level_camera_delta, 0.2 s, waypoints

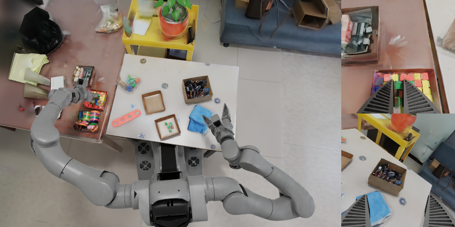R 223 1082 366, -7 61 79, 85 -38 36, 119. L -511 1279 551, 7 91 41, 98 1 -18, 17. Camera 1329, -1 95 31, 100 1 0

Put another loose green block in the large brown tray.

L503503502500499499502
